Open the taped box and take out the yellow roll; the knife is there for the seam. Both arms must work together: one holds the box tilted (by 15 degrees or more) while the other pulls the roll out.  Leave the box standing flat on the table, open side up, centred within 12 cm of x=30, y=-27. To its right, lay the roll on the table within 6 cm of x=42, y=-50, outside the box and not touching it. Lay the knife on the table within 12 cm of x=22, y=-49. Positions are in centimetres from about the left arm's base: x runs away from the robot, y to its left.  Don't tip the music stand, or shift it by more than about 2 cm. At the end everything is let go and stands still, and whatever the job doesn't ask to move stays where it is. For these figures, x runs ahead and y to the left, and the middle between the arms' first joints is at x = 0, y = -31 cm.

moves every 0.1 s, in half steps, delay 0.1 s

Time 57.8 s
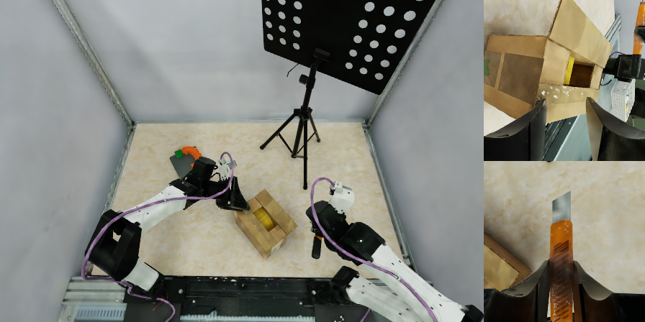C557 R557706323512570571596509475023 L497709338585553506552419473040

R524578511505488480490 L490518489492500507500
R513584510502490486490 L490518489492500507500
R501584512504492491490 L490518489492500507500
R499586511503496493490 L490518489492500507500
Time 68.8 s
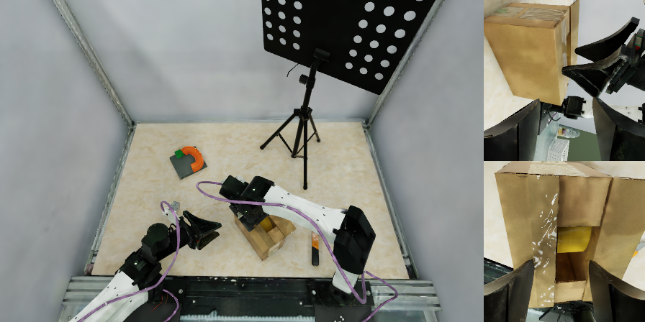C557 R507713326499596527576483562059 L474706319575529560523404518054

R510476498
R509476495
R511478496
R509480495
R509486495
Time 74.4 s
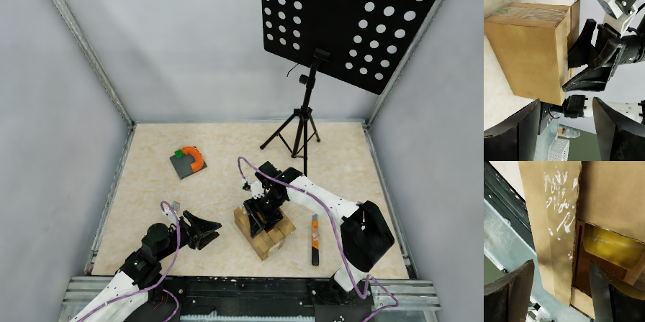C557 R506717317450583476568555549059 L474706319575529560523404518054

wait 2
R495500496
R490498493497500501500
R488490492496500505500
R489482495495500506500
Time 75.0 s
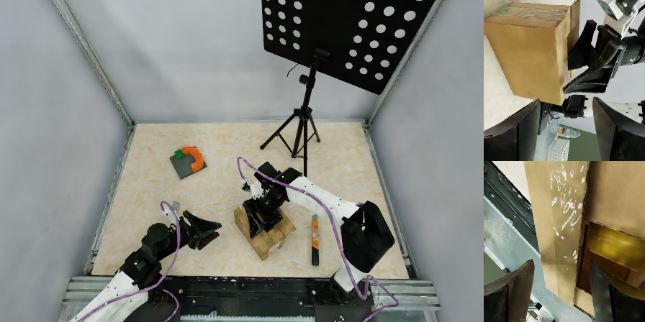C557 R506716316450583475568556548059 L474706319575529560523404518054

R490470502494500508500
R491460505493500510500
R486446507494500508500
R482438509497500507500
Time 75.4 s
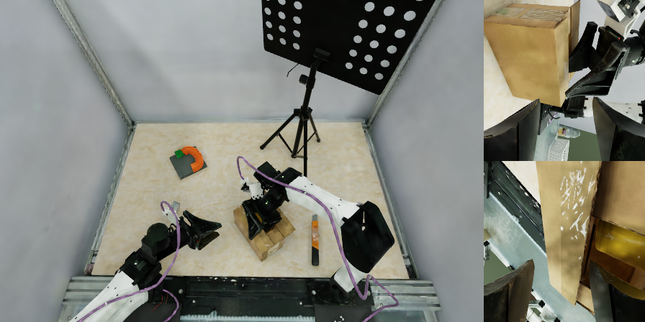C557 R505714315448581473566559547059 L474706319575529560523404518054

R474440508502500501500
R466446502503500495500
R458460491508500484500
R453476487512502475500
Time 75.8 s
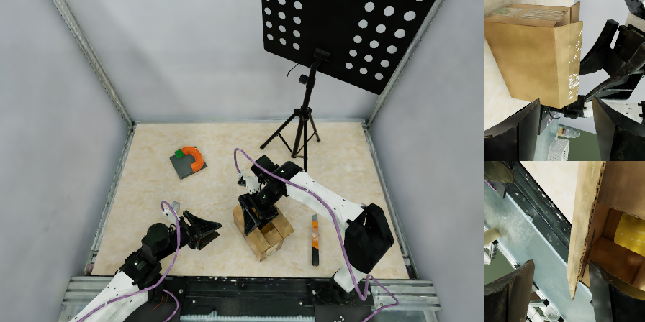C557 R500705315445579474564560548059 L474706319575529560523404518054

R453500487514504465500
R456518490516508461500
R460532492516510461500
R466538493516510466500
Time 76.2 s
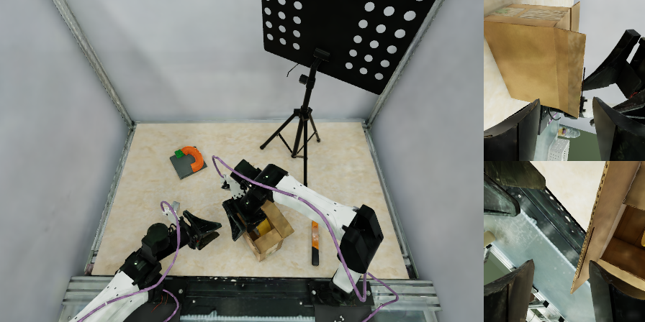C557 R492702310454586478568550554059 L474706319575529560523404518054

R470542497517510468500
R473542501518510471500
R484532510522510468500
R495520520525510465500
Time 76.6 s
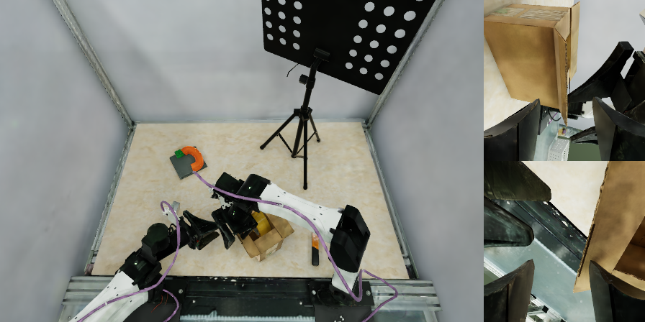C557 R487707306465592484574537556059 L474706319575529560523404518054

R521500545534510465500
R544482565541510464500
R550482563537508469500
R564492570537506469500
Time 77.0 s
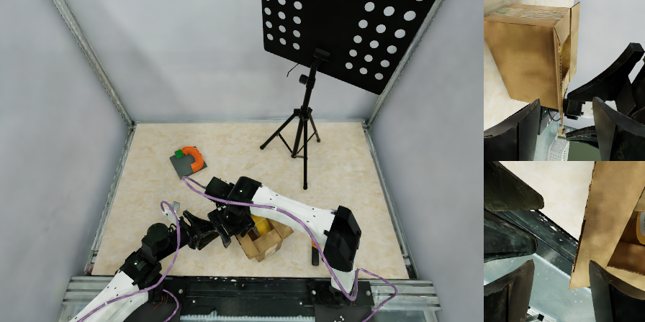C557 R487706309476597497579522558059 L474706319575529560523404518054

R573504574537504469500
R579508577537504469500
R578510574535502472500
R573508566532500475500
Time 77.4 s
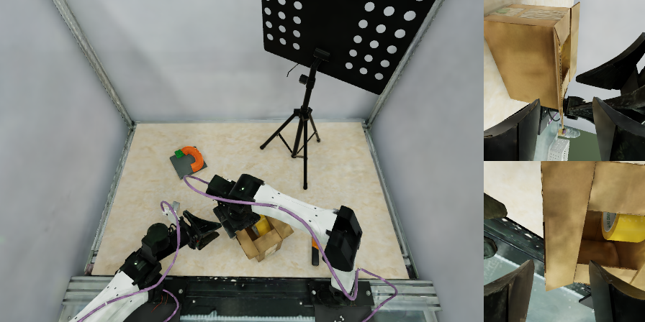C557 R493707315486599509581506558059 L474706319575529560523404518054

R561506558527498480500
R548504554526498483500
R536502550524498487500
R531502546523498489500
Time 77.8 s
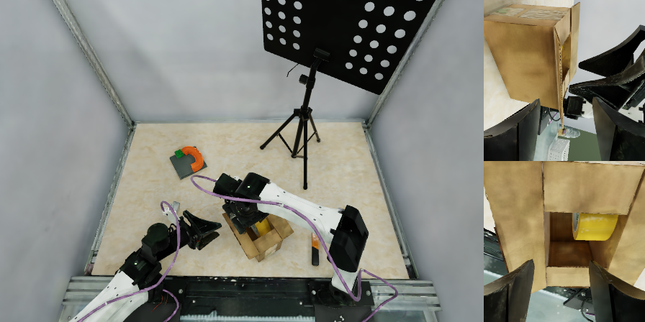C557 R501708320494598517582496557059 L474706319575529560523404518054

R530500545522500491500
R530498543519500492500
R530496545519500492500
R529498542519500492500
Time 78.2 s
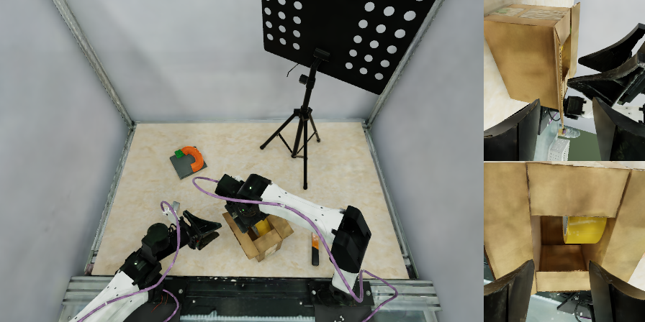C557 R503709322496598521581492558059 L474706319575529560523404518054

R524498538518500491500
R520496532515500492500
R514494531514500493500
R513494528514500493500
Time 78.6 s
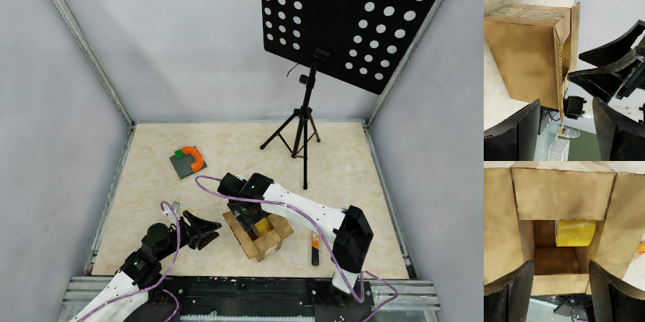C557 R505710324497597523581489557059 L474706319575529560523404518054

R513494528514500493500
R516494527512500493500
R513494524512500494500
R509494518508500497500
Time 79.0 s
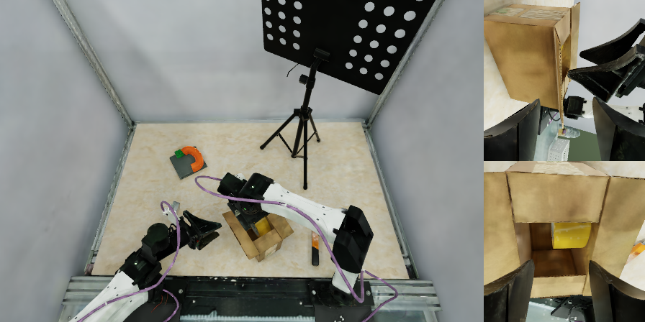C557 R505710325498597526581486557059 L474706319575529560523404518054

R506496512
R502496505
hold
hold
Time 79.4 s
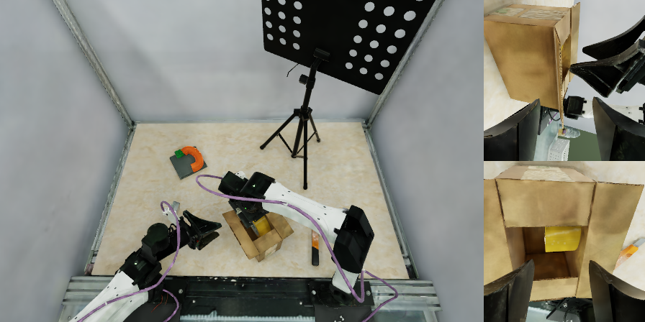C557 R506709327499596529581484557059 L474706319575529560523404518054

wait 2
L508508521502510501500
L516516541503522499500
L534520549504522497500
L548504543511524492500
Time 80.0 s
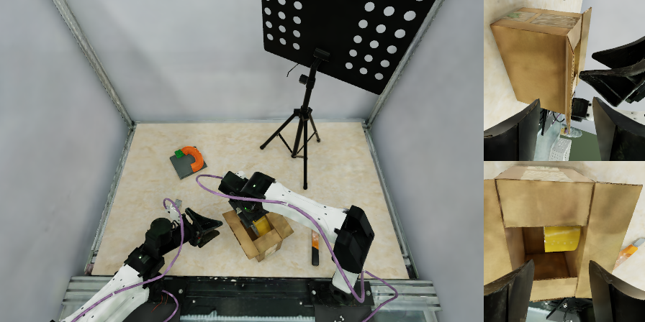C557 R506709327499596529581483557059 L474712323574537556527407525054

L563470530525520485495
L564450533533514482495
L557450534530508483492
L547454540527502484495
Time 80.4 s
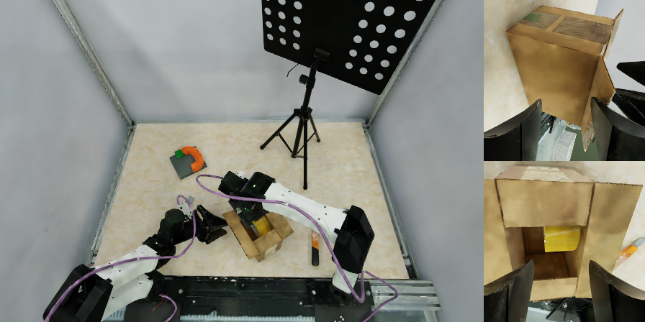C557 R506709327499596529581483557059 L481721326578540548531409526050

R500514500511500496475 L532448540525498485486
R503526504523502493475 L523440535523498484489
R506534507531504490464 L519436531520498485460
R500530509536506490481 L517442526518500486464
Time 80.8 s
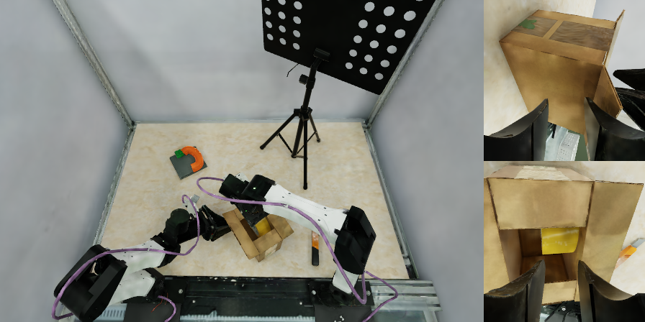C557 R508712327501595532580480557033 L484721328579537549530407522030

R493518514533506496487 L514448522514500489477
R494512517527506499500 L513452519514500489500
R496510514519506502500 L512460517511500492500
R498508510513506502500 L506472510508500493500
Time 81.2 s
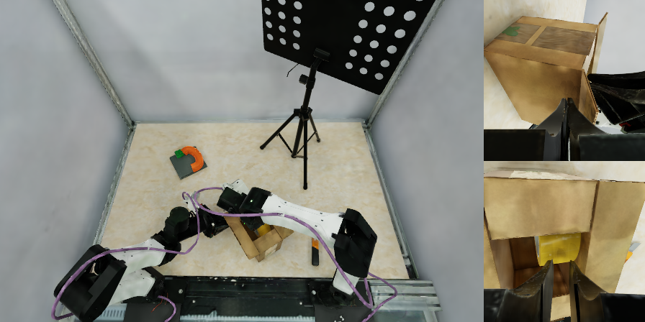C557 R508716327505591542579471554017 L485717330580533550527405518000

R497510505511504501500 L503486504
R497514501509504500500 L500494500
R498516499507504499500 L501496498
R498508499506504501500
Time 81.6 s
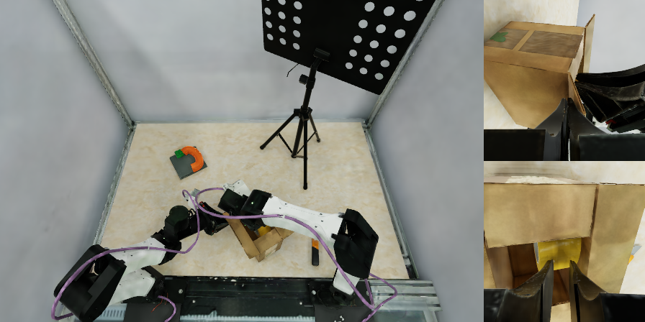C557 R508718328505590544580470552017 L486715331580530551526405515000

R497504501506502501500
R497504501506502501500
R496504500
R496504500
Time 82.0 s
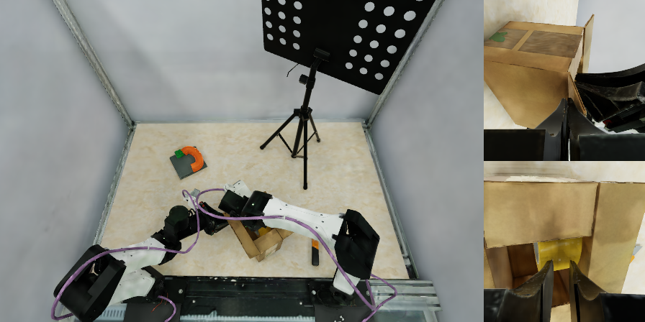C557 R508718327504589545580470552017 L486715331581530551525404515000

R496504500
R496504500
R496504500
R497504501
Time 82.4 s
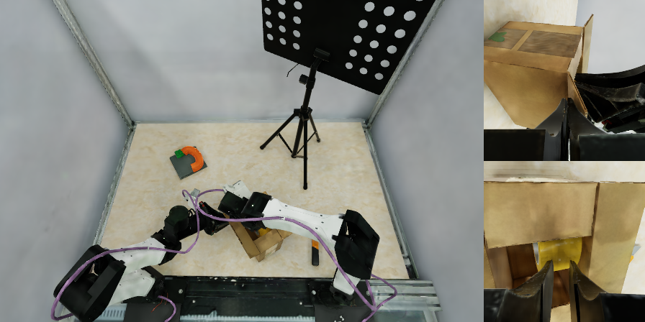C557 R508718328505588547580469551017 L486715331581529551525404515000

R497504501
R498506499
R498506499
R498506499
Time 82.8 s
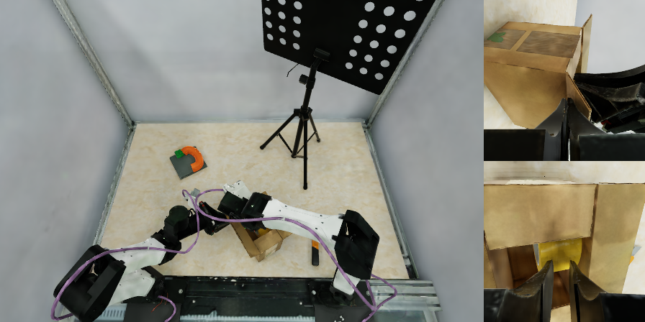C557 R508718328505588547580469550017 L486714331581529552525404515000

R500504500
R500504500
R500504500
R500504500
R500504500
R500504500
R500504500
R500504500
R501504498
R500504500
R501504498
hold
L488500492
L478496485
